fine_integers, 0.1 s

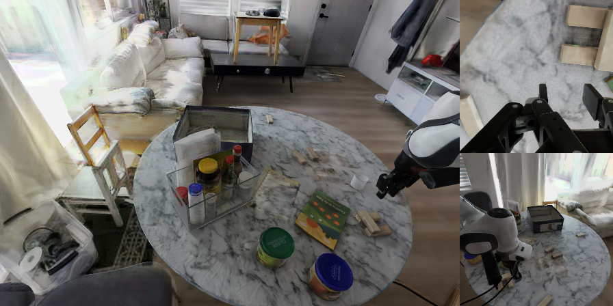R 417 -260 90, 2 -1 -100, 41 91 0, 43. Camera 380 449 609, 58 -51 -63, -62 -78 6
41731,-25990,8967,6532,30489,-76,4346

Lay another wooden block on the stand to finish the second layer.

42074,-30779,8550,5778,30891,-77,5005
